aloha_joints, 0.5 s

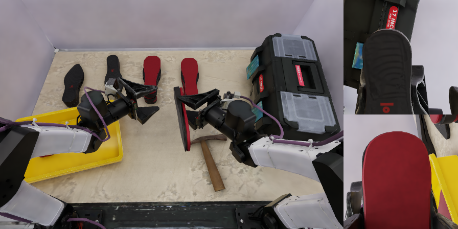R joints 28 88 27 50 -14 95, 330 -47 167, 73 65 -20, -23 -4 -97, 58. L joints -21 98 33 57 28 -95, 354 49 168, 64 -76 -13, 21 1 98, 89. Camera 0 -7 694, 49 -1 -87, -1 -100 0
[-0.367, 1.709, 0.576, 0.994, 0.495, -1.656, 0.99, 0.487, 1.542, 0.477, 0.872, -0.242, 1.650, 0.64]

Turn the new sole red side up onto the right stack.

[-0.094, 1.559, 0.681, 0.363, 0.936, -1.052, 0.99, 0.389, 1.638, 0.848, 0.370, -0.256, 1.206, 0.20]
